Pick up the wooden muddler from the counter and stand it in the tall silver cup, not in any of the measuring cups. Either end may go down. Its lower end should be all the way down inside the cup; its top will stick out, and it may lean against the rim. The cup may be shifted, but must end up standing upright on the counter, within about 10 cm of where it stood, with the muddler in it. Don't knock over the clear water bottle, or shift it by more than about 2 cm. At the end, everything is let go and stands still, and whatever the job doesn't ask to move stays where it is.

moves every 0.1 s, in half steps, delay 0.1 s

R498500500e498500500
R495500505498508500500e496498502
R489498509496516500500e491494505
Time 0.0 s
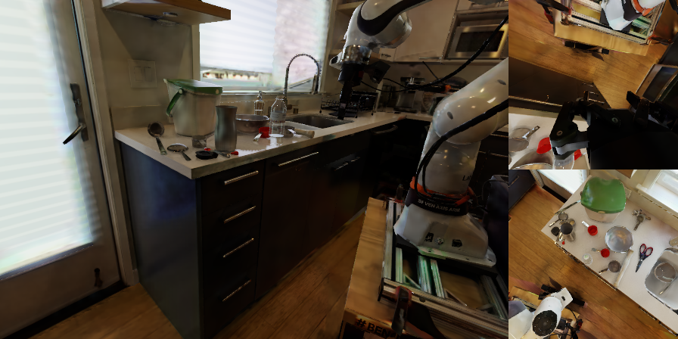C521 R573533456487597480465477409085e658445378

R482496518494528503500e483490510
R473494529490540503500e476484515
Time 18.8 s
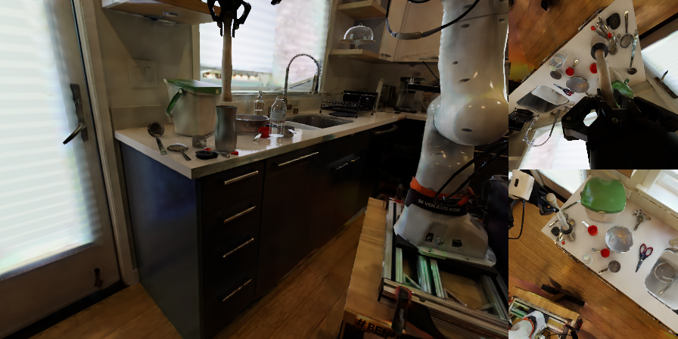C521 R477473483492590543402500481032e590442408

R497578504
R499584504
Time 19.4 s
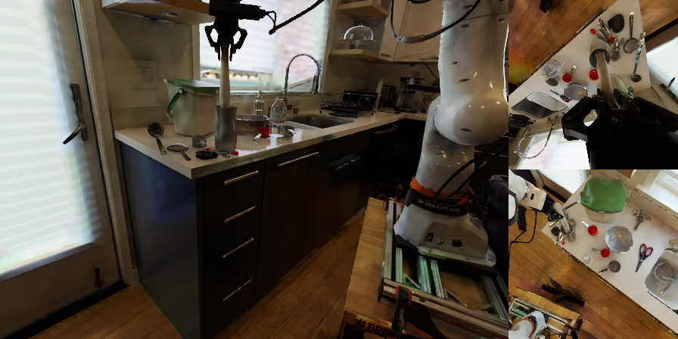C521 R475492483493591541402501481032e591442409

R516584500506500503490
R516574500507500505490
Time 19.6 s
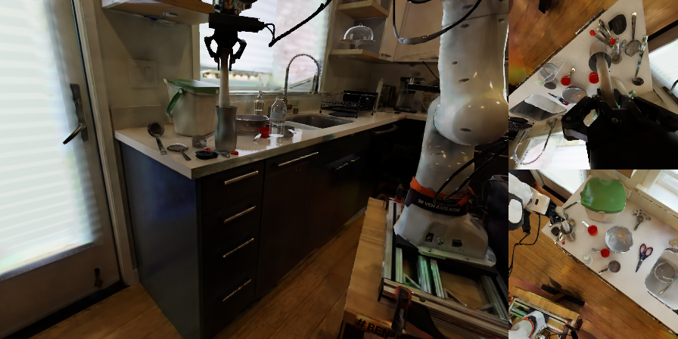C521 R475500483493591541402501480032e591442409

R516562500507500505490
R514540500507502505490
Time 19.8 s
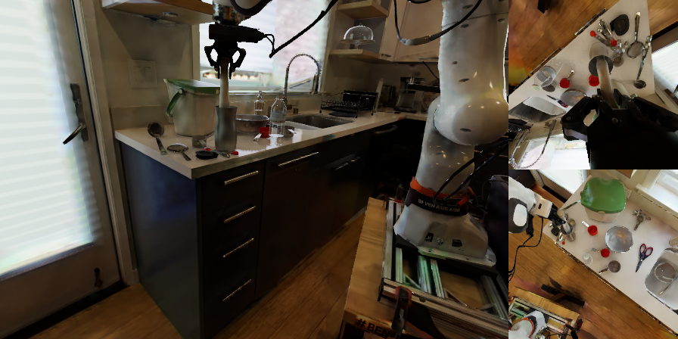C521 R475506483493591541402502480032e591442409

R514530500505502505490
R512524503505500505490
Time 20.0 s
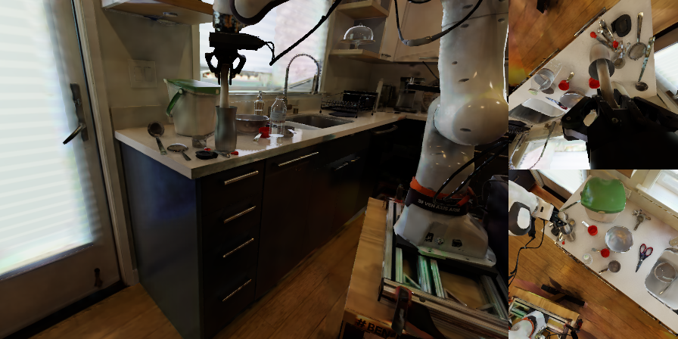C521 R475510483493591541402502480032e591442409

R512522503507500505490
R512520503507500505490
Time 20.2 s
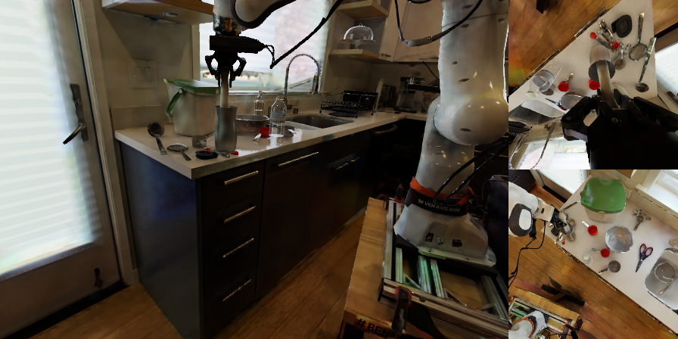C521 R475513483493591541402501480032e591442409

R510518503507502505490
R510516503505502505490
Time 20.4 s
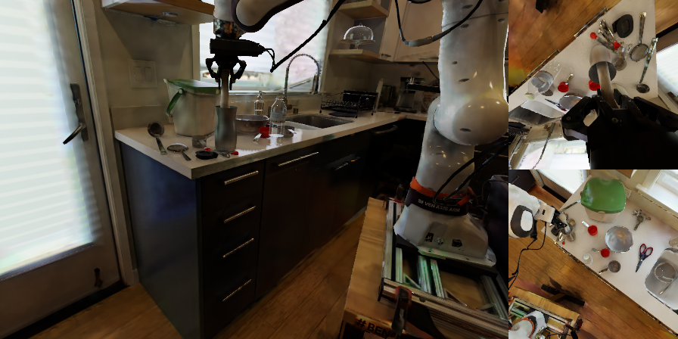C521 R476514483493591541402501480032e591442409

R510514503505500505490
R508516503505500505490
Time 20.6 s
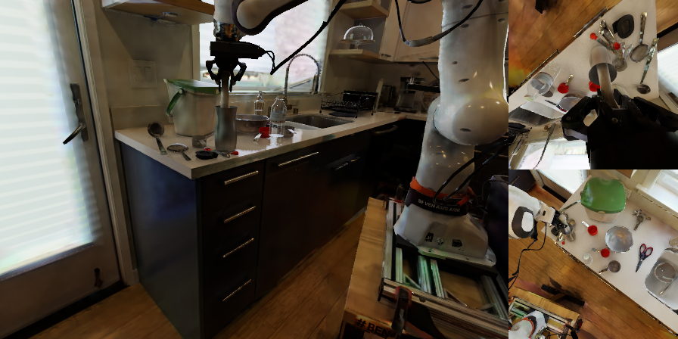C521 R476516483493591541402501481032e591442409

R510516503504500503490
R510516501
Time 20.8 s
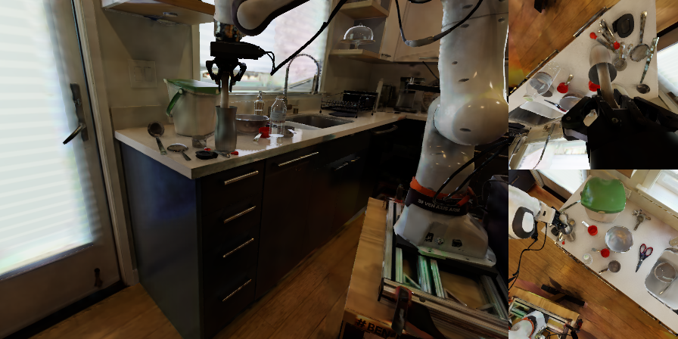C521 R476516483492591541402501480032e591442409

R510516501
R510516501
R510516501
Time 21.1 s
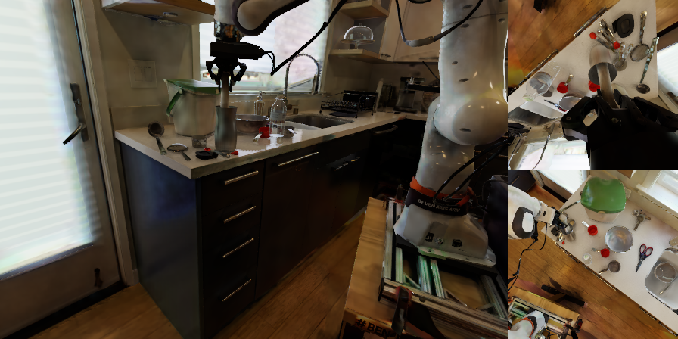C521 R476516483492591541402501480032e591442409

R510516499
R510516497
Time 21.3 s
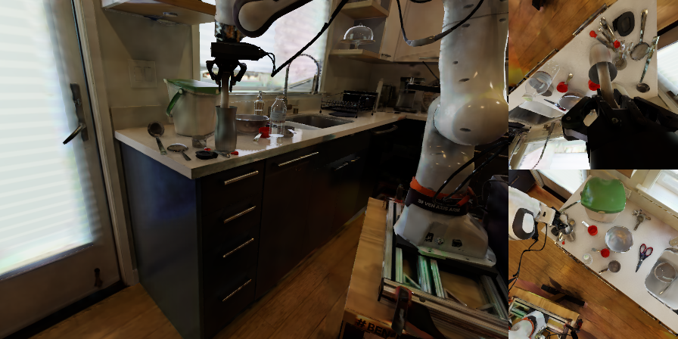C521 R476516484491590542402500480032e592442409

R508516497
R508516497
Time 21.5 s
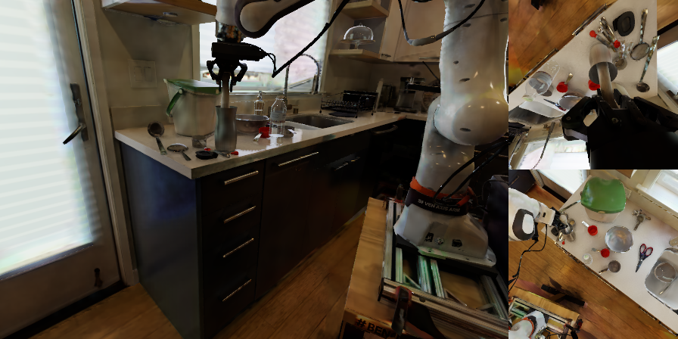C521 R476516484491590543402499480032e592442409

R506516497
R506516497
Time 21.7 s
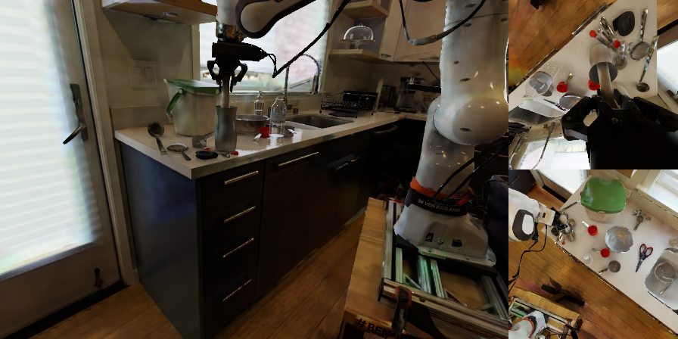C521 R476516484491590543402499480032e592441409

R506516497
R506516497
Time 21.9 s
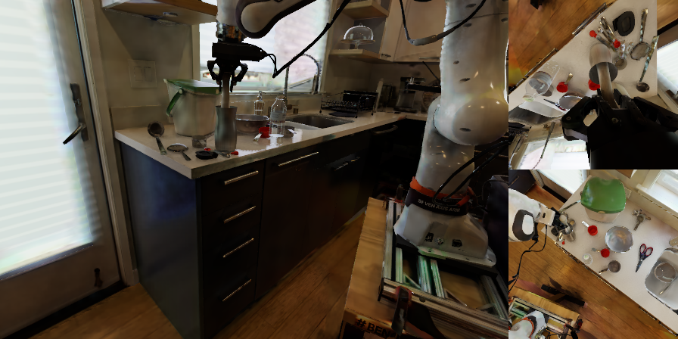C521 R476516484490590543402499480032e593441408

R506508497500502498540
R506500497500502498540
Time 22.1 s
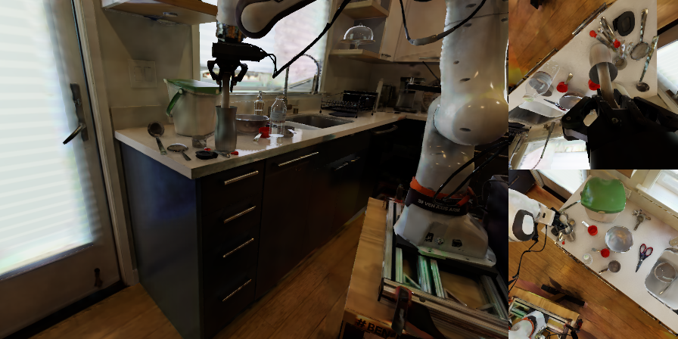C521 R476516484490590543402499480032e593441408

R505496495500502498540
R503490494500500500540
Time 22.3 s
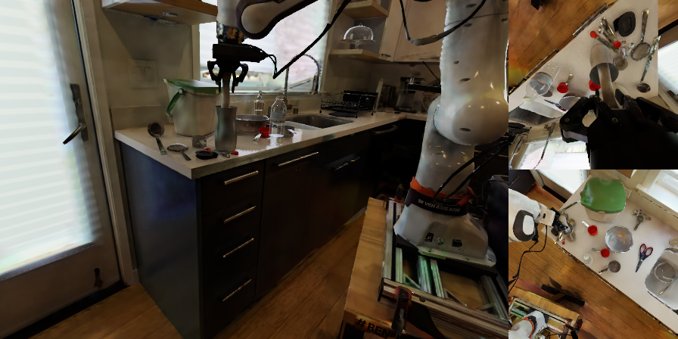C521 R477517483491590543402499480044e593441408

R505472475502500500536
R509460457502500500527
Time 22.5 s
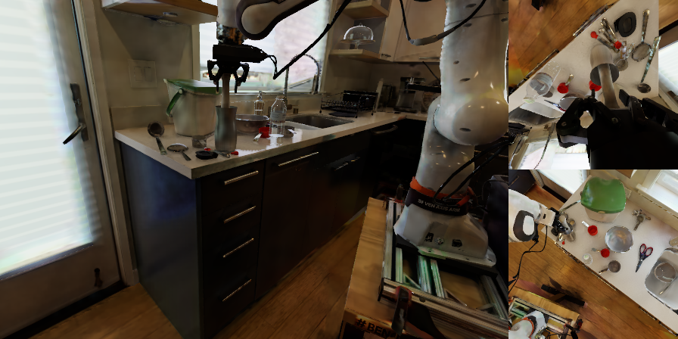C521 R477517483491590543402500480061e593441408

R514432430502500500519
R524412412500502498511
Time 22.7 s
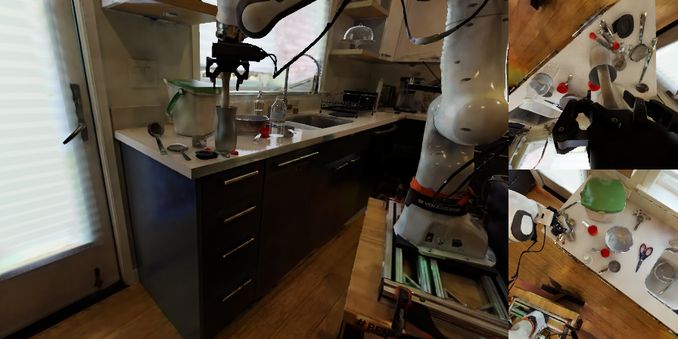C521 R476515481490590543402499480078e594441407

R528396414
R529390422
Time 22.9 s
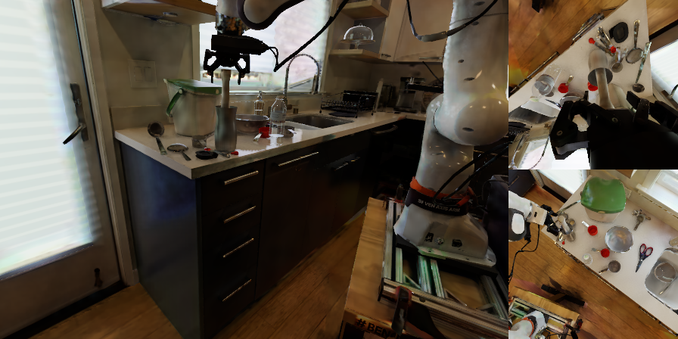C521 R477510475490590543402499480085e596440405

R524408447
R516428464
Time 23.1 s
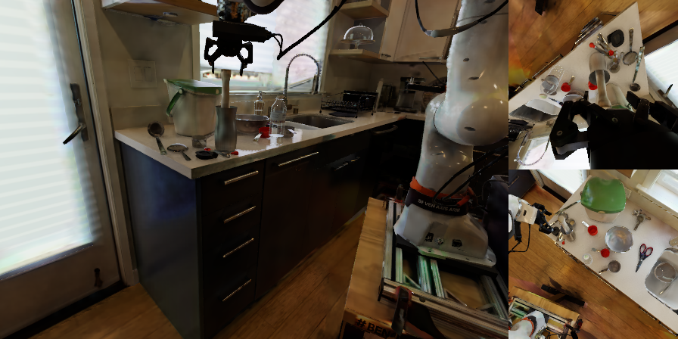C521 R479502470490590543402499480085e600438403

R508458481
R503478490
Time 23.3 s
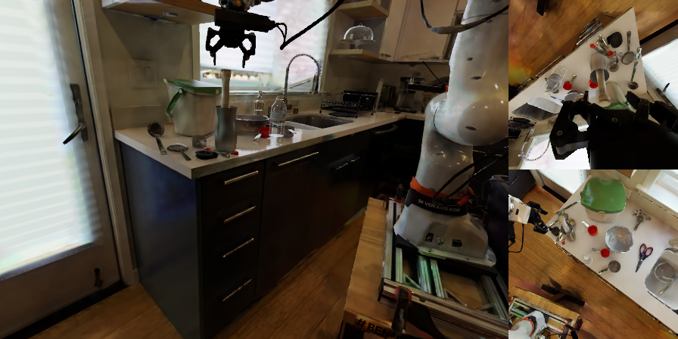C521 R480497467490589544402499480085e602437402

R499488492
R499488492
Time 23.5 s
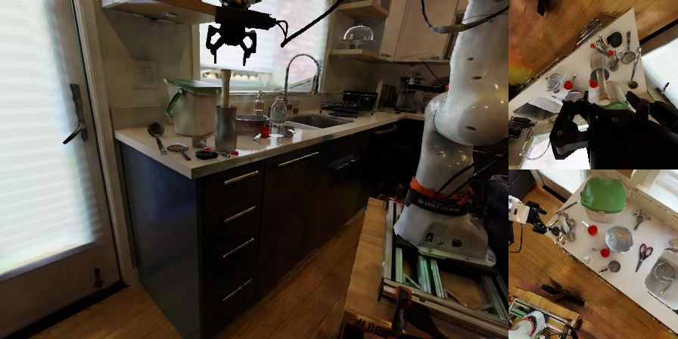C521 R481497467490589544402499480085e603437402

R497488492
R497488492
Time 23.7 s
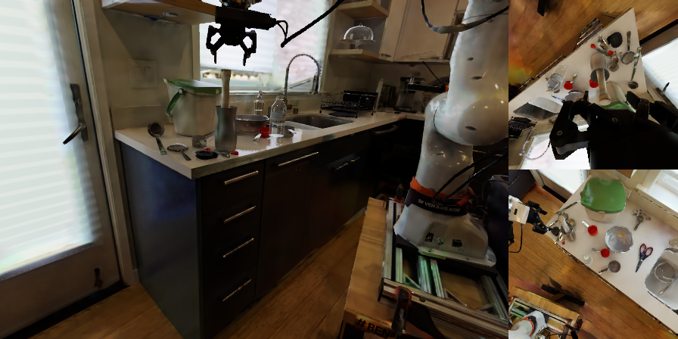C521 R481497467490589544402499480085e603437402

R495490493
R493492493
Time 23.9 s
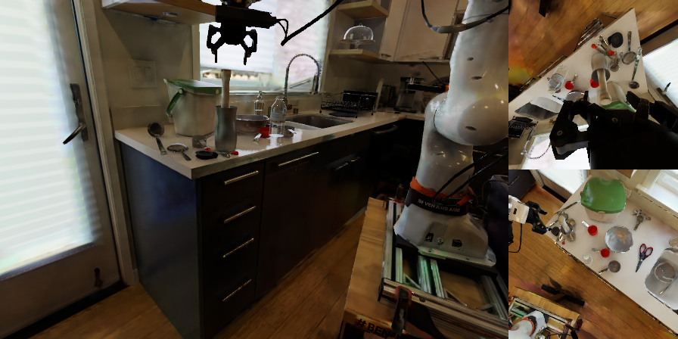C521 R481496467491589544402500481085e603437402

R493498495
R494502499
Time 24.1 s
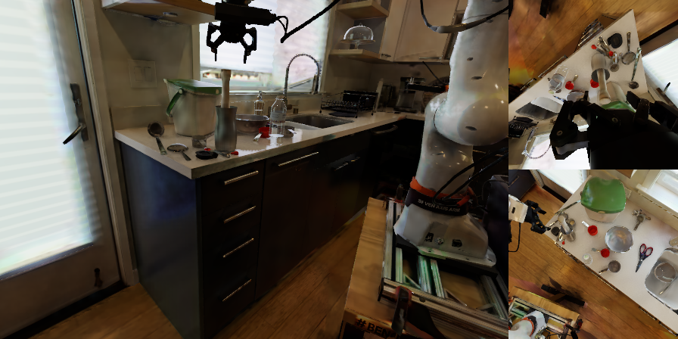C521 R481495466491590543402500481085e602437402

R496504500
hold
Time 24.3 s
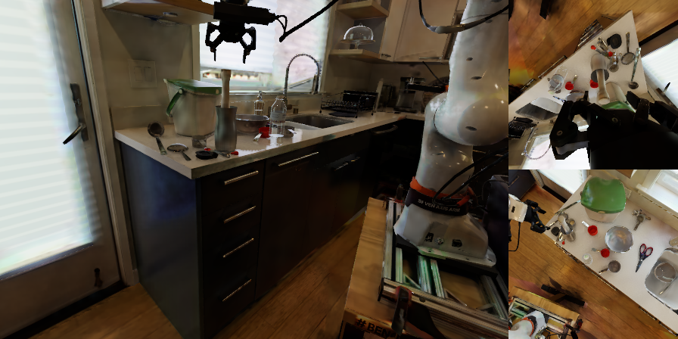C521 R480495466492590543402500481085e602438402

hold
hold
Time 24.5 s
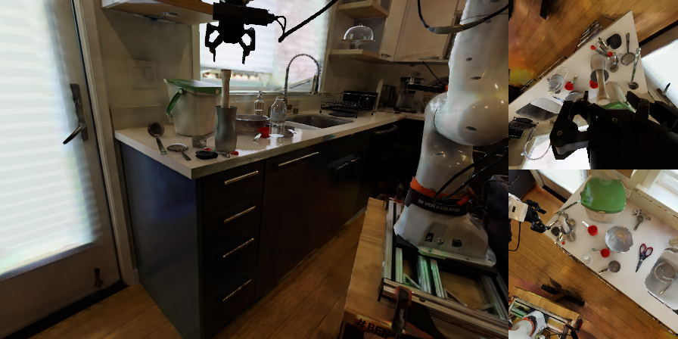C521 R480495466492590543402500481085e601438402

hold
hold
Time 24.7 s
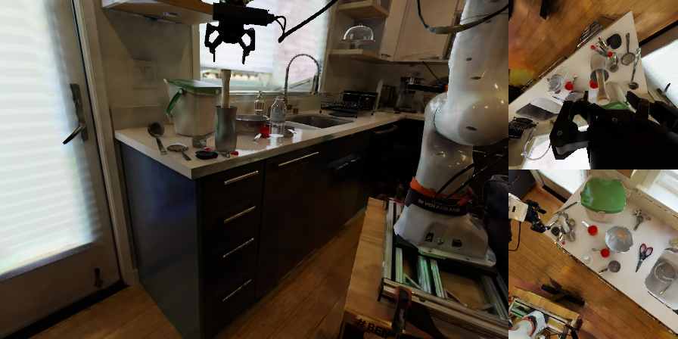C521 R480495466492590543402500481085e601438402

hold
hold
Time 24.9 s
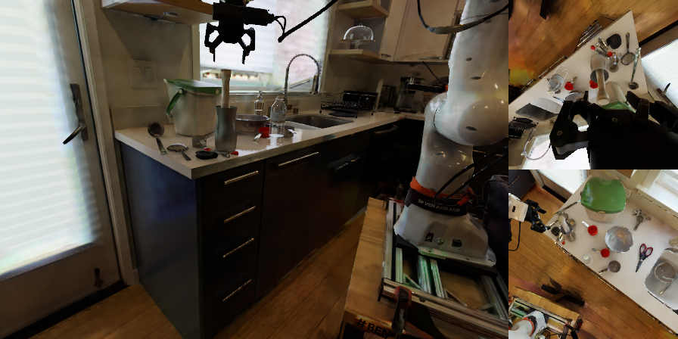C521 R480495466492590543402500481085e601438402

hold
hold
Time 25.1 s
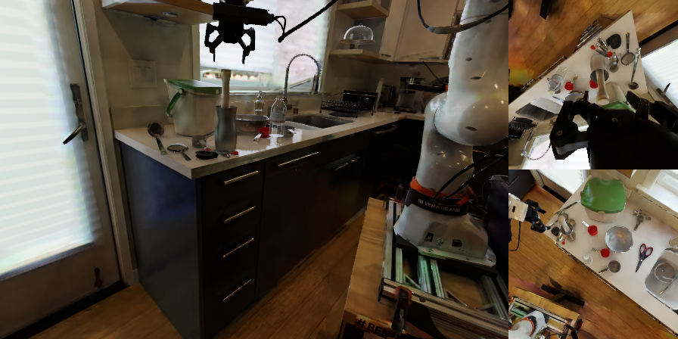C521 R480495466492590543402500481085e601438402

hold
hold
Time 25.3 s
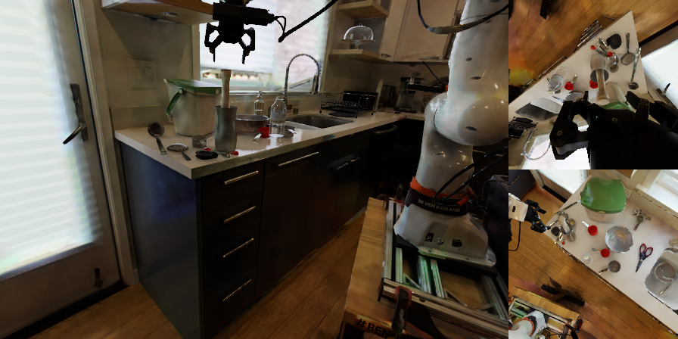C521 R480495466492590543402500481085e601438402

hold
hold
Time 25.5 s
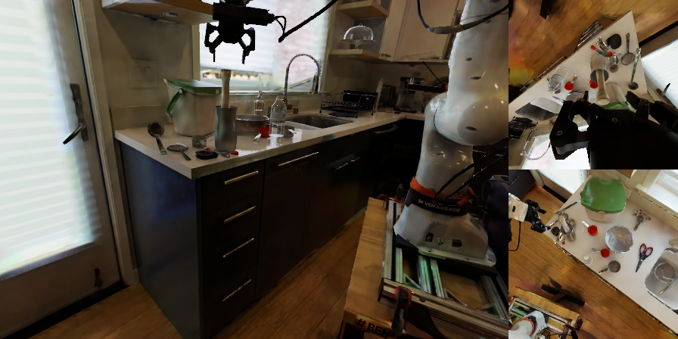C521 R480495466492590543402500481085e601438402

hold
hold
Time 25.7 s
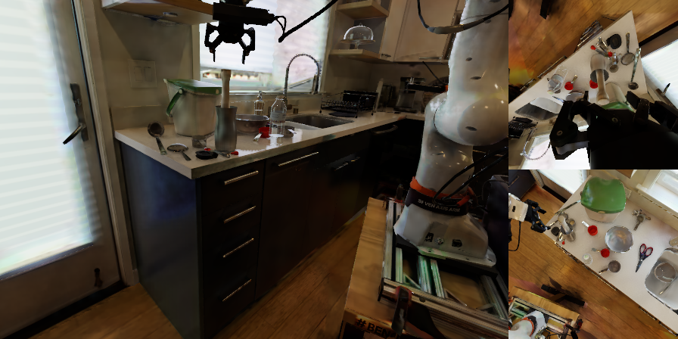C521 R480495466492590543402500481085e601438402

done
